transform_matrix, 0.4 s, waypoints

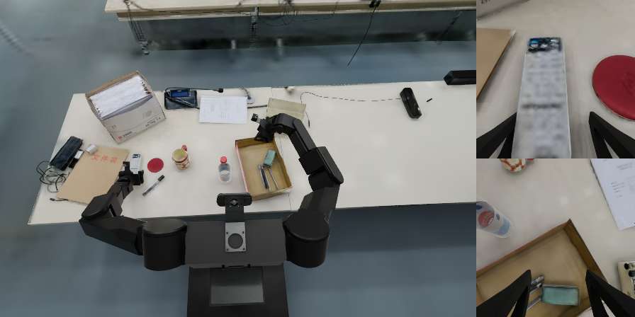R 547 -122 243, 20 54 -82, 94 -34 1, 56. L 475 531 20, 79 -3 -61, -4 -100 0, 70. Camera -131 0 1275, 47 -2 -88, -4 -100 0
right matrix: 0.273 0.941 0.199 0.547 0.771 -0.338 0.540 -0.122 0.575 0.006 -0.818 0.243; gripper: 0.056
left matrix: 0.610 -0.039 0.792 0.475 -0.023 -0.999 -0.031 0.531 0.792 0.001 -0.610 0.020; gripper: 0.070

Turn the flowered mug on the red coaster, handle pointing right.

right matrix: 0.274 0.941 0.199 0.547 0.770 -0.338 0.540 -0.122 0.576 0.006 -0.818 0.243
left matrix: 0.695 0.151 0.703 0.477 0.100 -0.989 0.114 0.492 0.712 -0.009 -0.702 0.092; gripper: 0.091
